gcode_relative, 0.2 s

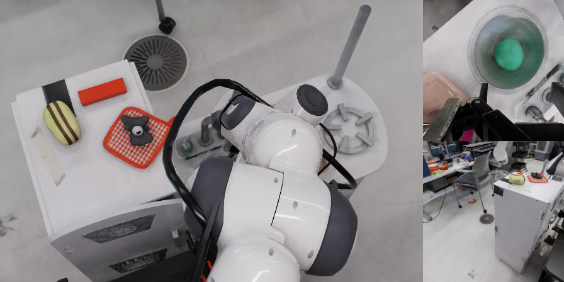R 525 -302 -264, 9 30 -95, 58 76 30, 73. Camera 96 -65 1054, 35 -13 -93, -34 -94 0

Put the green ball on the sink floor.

G91 G1 X0.1 Y0.4 Z-0.8 A0.0 B0.0 C0.0 S72.1
